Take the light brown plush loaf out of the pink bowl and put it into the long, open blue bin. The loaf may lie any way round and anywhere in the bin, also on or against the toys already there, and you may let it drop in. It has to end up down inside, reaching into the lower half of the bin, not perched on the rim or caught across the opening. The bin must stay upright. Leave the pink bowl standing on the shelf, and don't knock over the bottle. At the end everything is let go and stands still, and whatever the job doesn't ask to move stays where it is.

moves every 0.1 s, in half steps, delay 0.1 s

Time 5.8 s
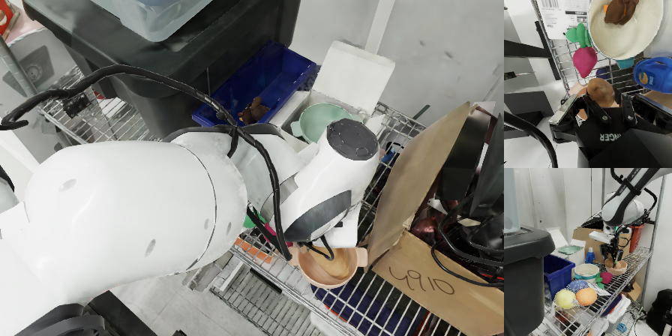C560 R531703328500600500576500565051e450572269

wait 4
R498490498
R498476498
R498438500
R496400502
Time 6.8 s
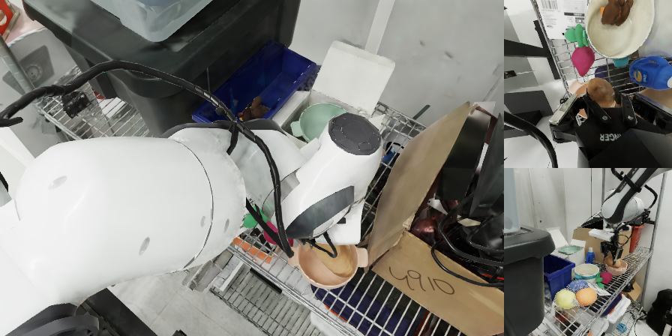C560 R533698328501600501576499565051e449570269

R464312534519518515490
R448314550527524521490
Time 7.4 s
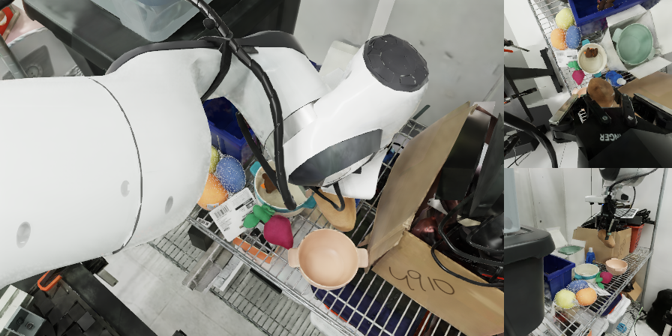C560 R529663342494598518584495554051e441556263

R411440646533532526490
R415456652533532526490
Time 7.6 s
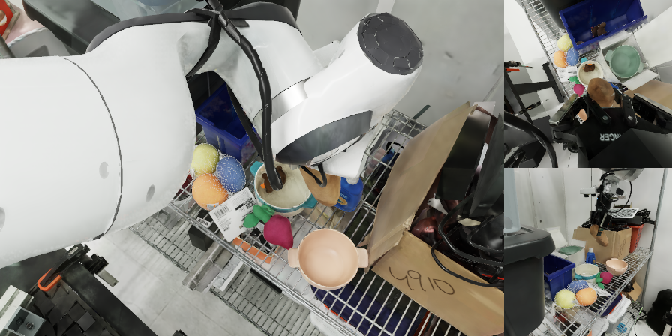C560 R523658351490596527588495548051e440555264

R425468647531530522490
R433480641527530519490
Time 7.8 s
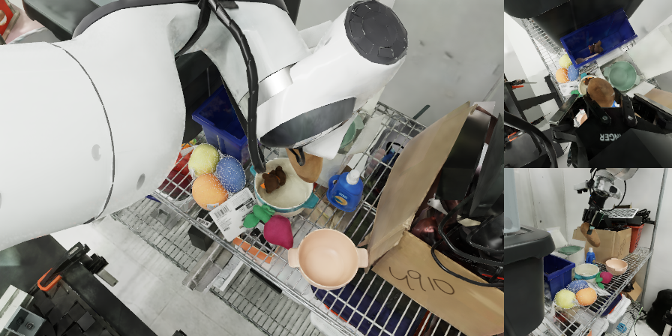C560 R517655362488593535591497542051e439555265

R449488610521524517490
R462490582517520515490
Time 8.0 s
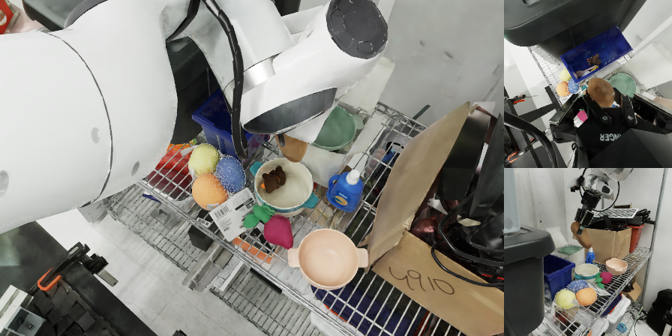C560 R513655371487590541593497536051e439555267

R480488551512514511490
R490484532508510508490
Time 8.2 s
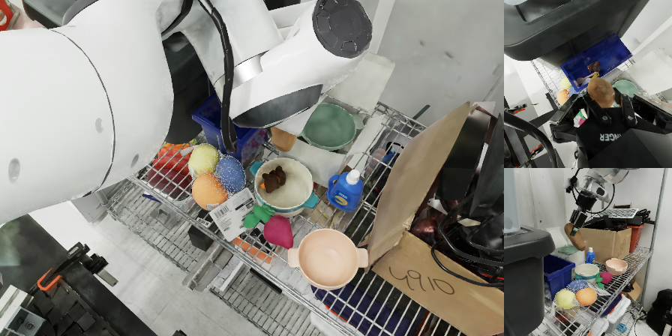C560 R510656376486588545594498533051e439556268

R495482524506508506490
R493480522506508506490
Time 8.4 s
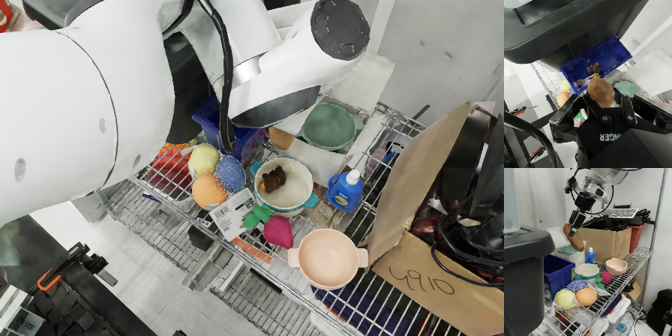C560 R510656377486588545595498532051e439557269

R493480522506508506490
R491482520506508506490
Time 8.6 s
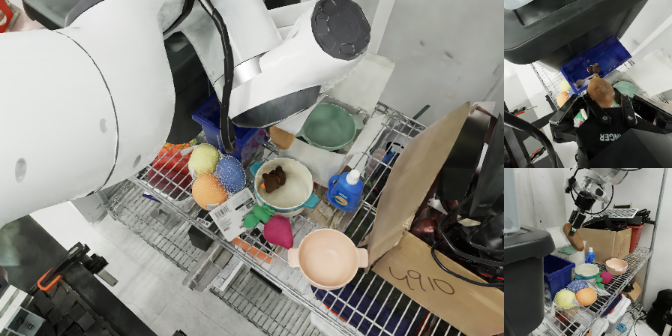C560 R510656377486588546595499532051e439557269

R493484516504506506490
R494490510
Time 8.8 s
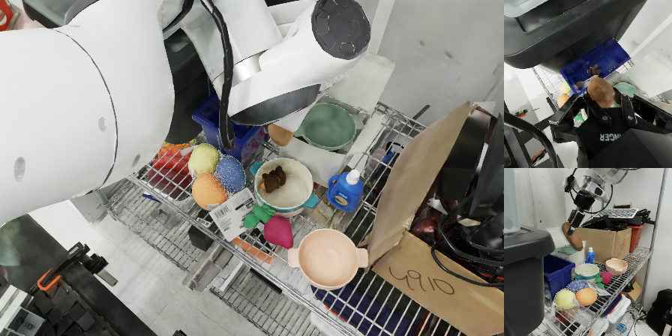C560 R510654379486587547595499530051e439557269

R496494504
hold
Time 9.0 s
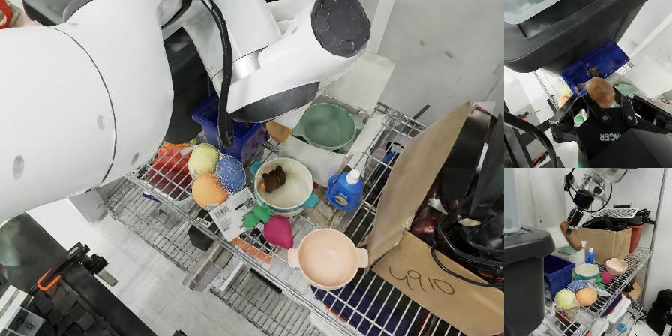C560 R509654380485587548596500529051e439557269

hold
hold
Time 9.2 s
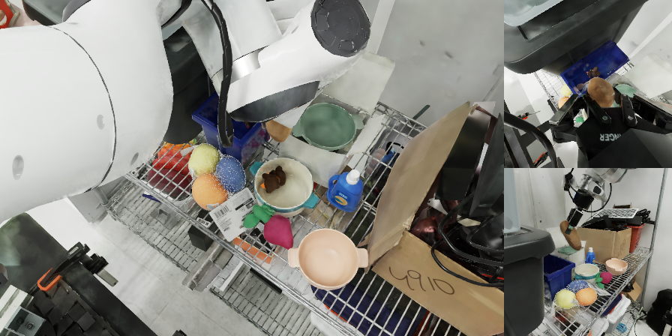C560 R509653380485586548596500528050e439557269

hold
R497498512506504504490
R497496528514510509490
R497494566531526518490
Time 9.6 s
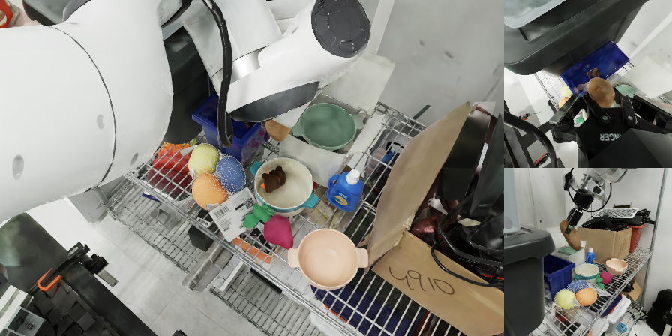C560 R509653381485586549596501527050e439557269

R501494600547540524490
R508508621559552529490
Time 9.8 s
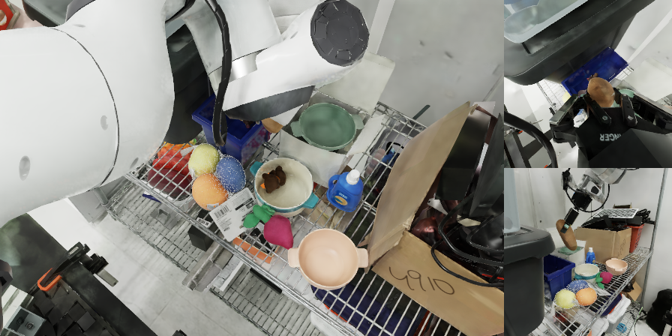C560 R508652386484580557598505521050e440558269

R514524629565556531490
R524548623551546524490
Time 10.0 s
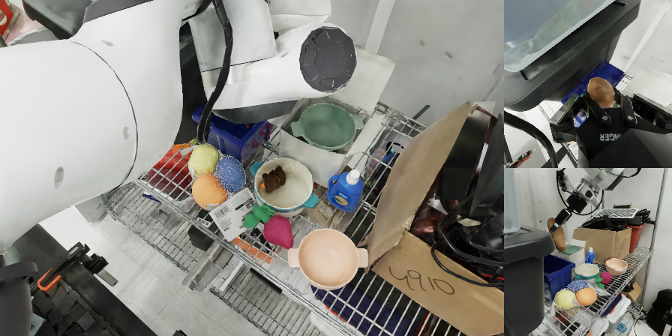C560 R507651396486569571599511508050e442562270

R532566618537532516490
R541578604522520507490
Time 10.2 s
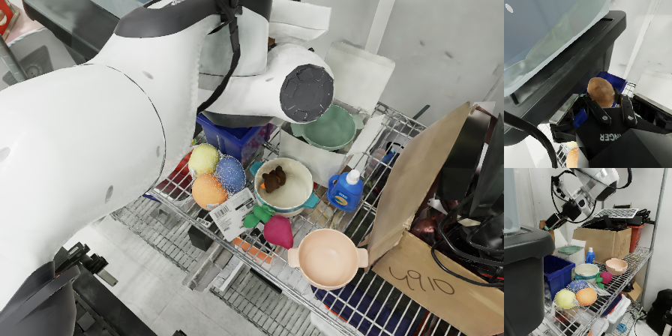C560 R506654405490559580598519498050e446568271

R545582596514512499490
R540580582508506494490
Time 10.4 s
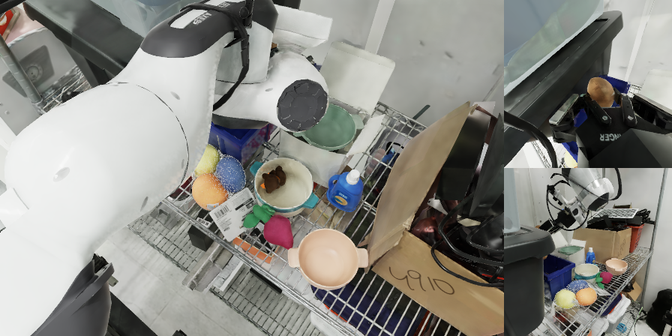C560 R508660411491554584597523495050e448577275

R535576572504504492490
R529568555500502492490
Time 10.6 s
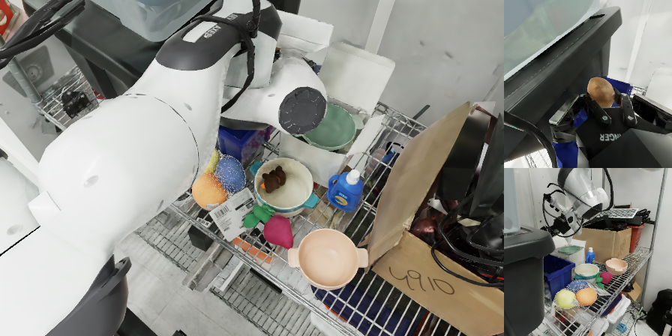C560 R510666417492552585597524494050e448585279

R522558545500502492490
R517542531500500494490
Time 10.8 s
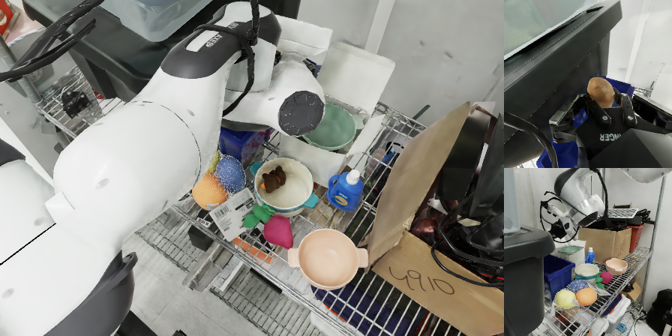C560 R511671420493552585597523494050e447592283

R513528523498500494490
R511516515498500494534
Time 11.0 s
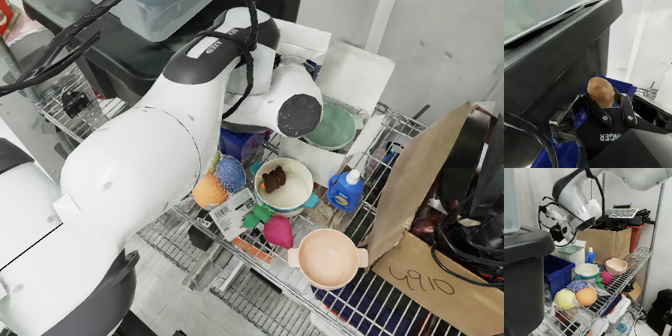C560 R511674422494551586597523493050e447597285

R510510510496498494534
R506506506496498494534
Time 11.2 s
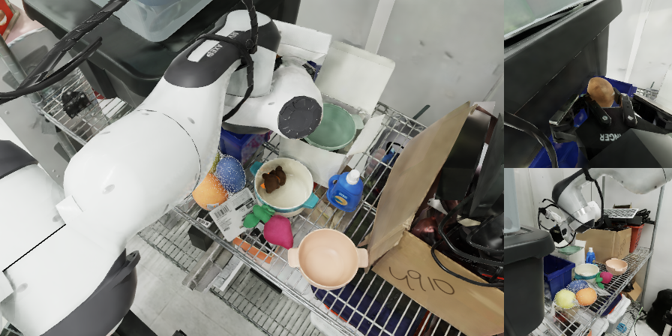C560 R512675423494551586597523493054e446599285

R504506504496498496528
R502508504496498496520
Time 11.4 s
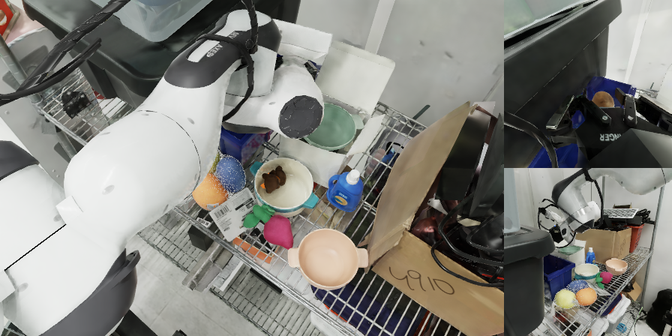C560 R512674423494550586597522493069e446599286

R500508504496498496511
R500508504
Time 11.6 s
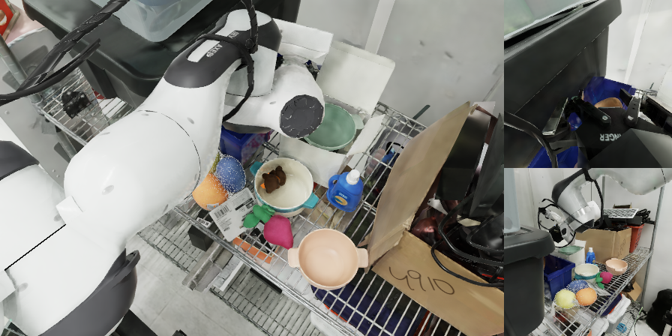C560 R513674423494551586597522493083e446600286

R500506502
hold
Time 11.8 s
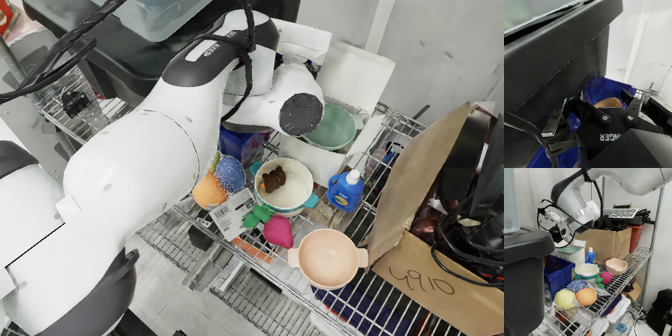C560 R512675424494552585598521494084e446600286

hold
hold
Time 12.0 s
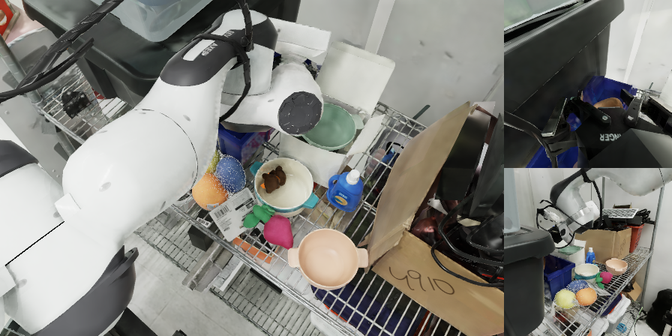C560 R512675424495552585598520494084e445600287

hold
R499492486
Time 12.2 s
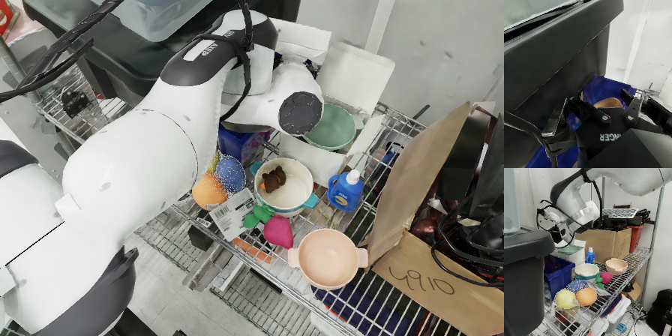C560 R513675424495552585598520494084e445600287

R497484474
R495464442490490494500
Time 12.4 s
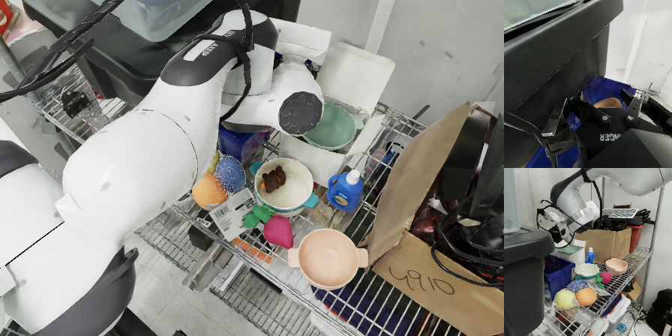C560 R513675424495552585598520494084e445600287

R490444409483480485500
R482424379471468477500
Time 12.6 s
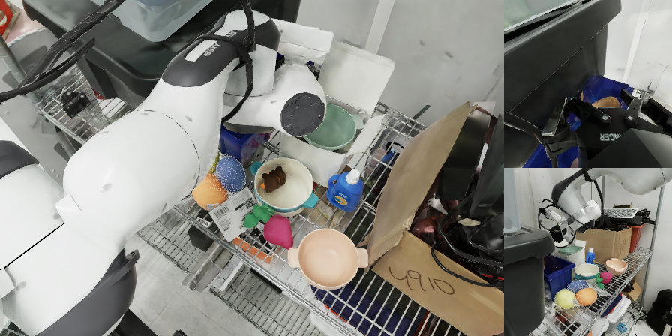C560 R514674422495553585598519494084e446598285

R475416357463458470500
R468420344458454468500
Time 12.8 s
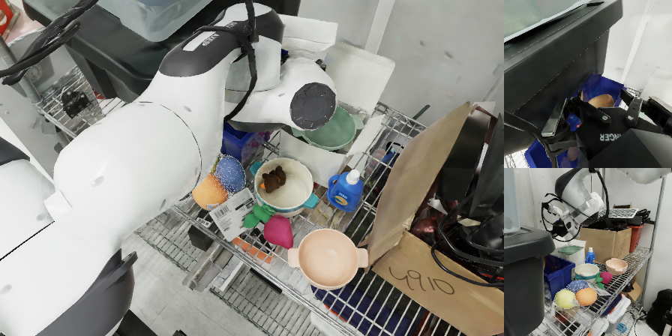C560 R515669416492558581599513500084e447590282

R464426340456454468500
R461446362461464474500
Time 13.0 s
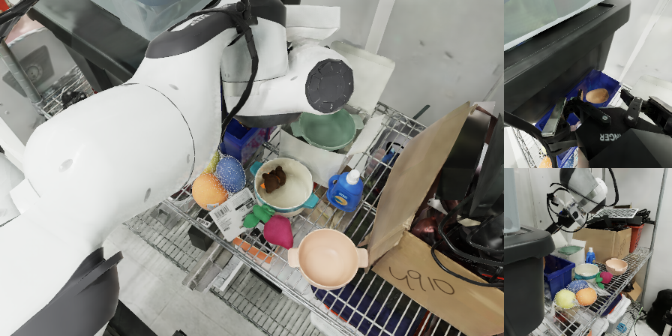C560 R515662408489566575599505510084e447580278

R461464386471472481500
R462486418481482489500
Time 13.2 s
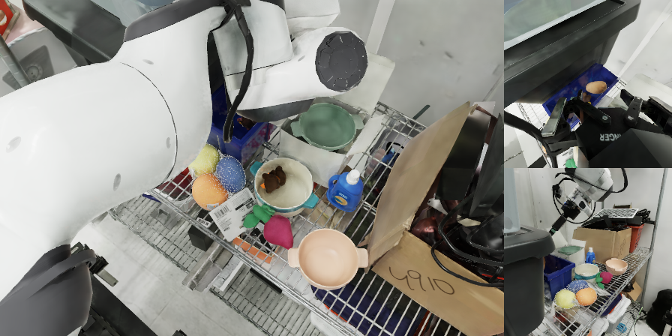C560 R515657400488573567598499518084e445571276

R465502442488488493500
R470508458492492496500
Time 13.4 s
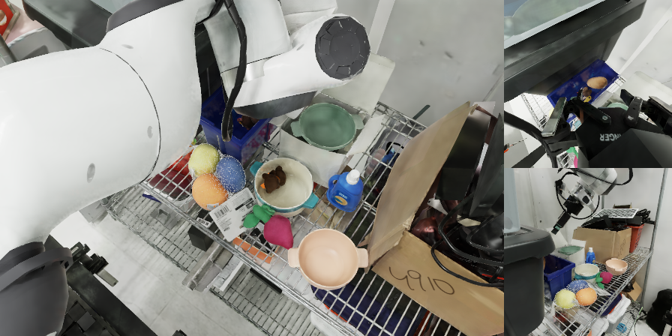C560 R514655396488576564598497521084e443567274

R476508467496492498500
R479504471496494498500
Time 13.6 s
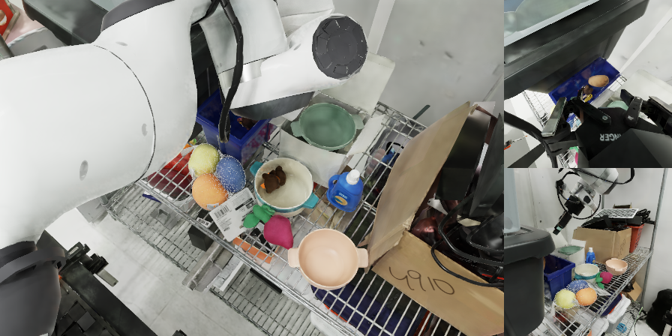C560 R513655395488577563598498522084e443566274

R481500473498494498500
R483500477498494498500
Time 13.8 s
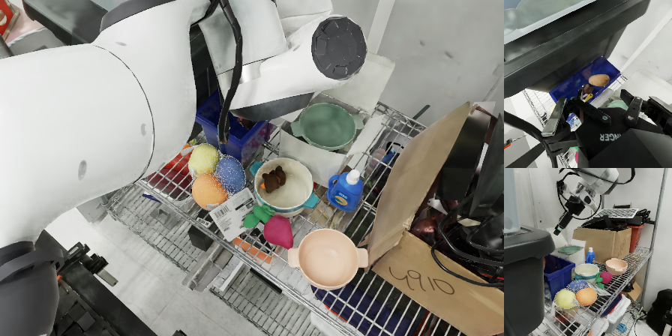C560 R513655394488577562597497523084e442565273

R483504481
R485510487
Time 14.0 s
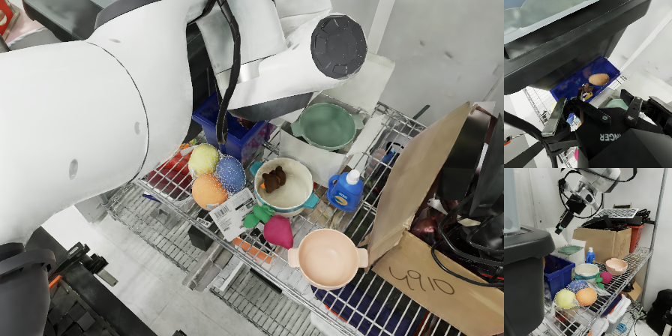C560 R512654392488578562597496524084e442564273

R486512495
R492508502
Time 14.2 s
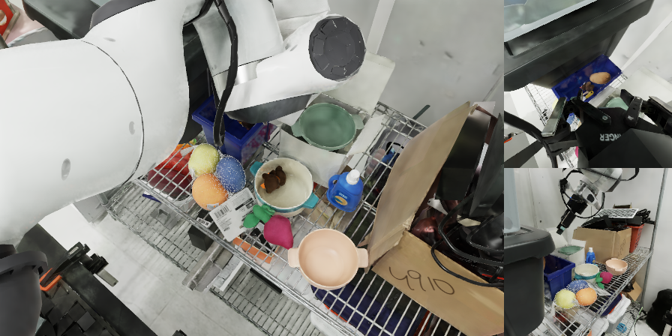C560 R511655391487578561597496525084e441562272

R498504506
R502498508
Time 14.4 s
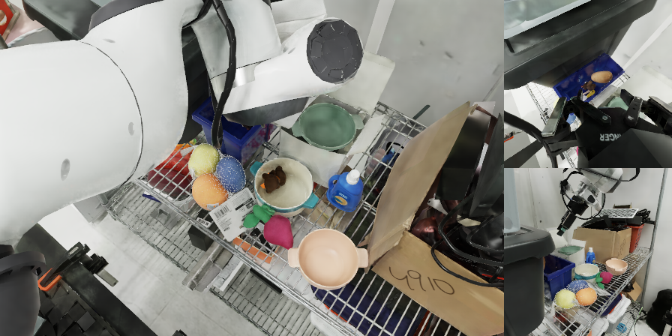C560 R510656390487579560597497526084e441562272

R504496508
R506498508
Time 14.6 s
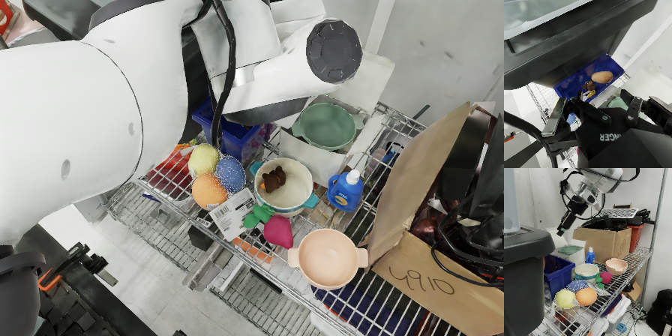C560 R510656391486578560597497526084e441562272

R506500506
R504500506
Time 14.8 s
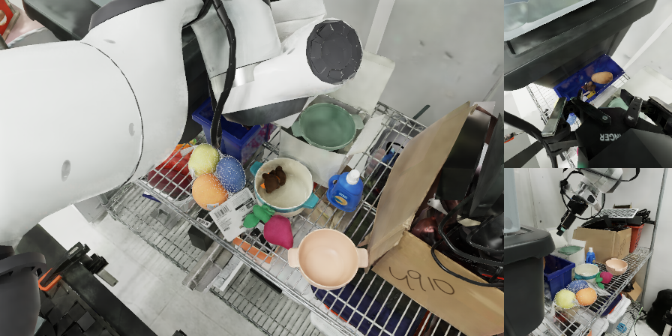C560 R510656391486578561597497525084e441562272

R504500504
R504502504
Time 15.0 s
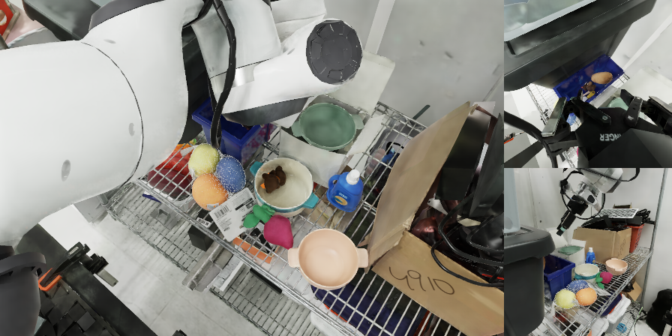C560 R510655391487578561597497525084e441562272

R504502504
R504502504
R504502504
R504502504
R504502504
R502502504
hold
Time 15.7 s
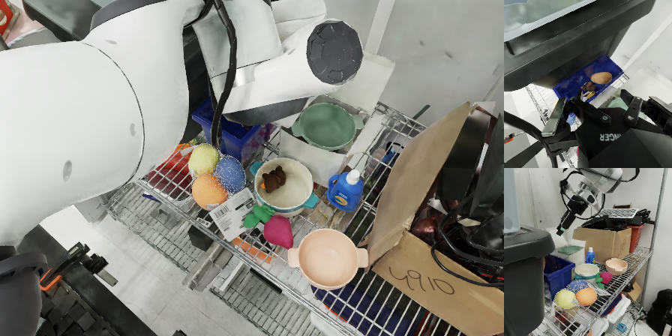C560 R510656391487578561597497525084e442562272

hold
hold
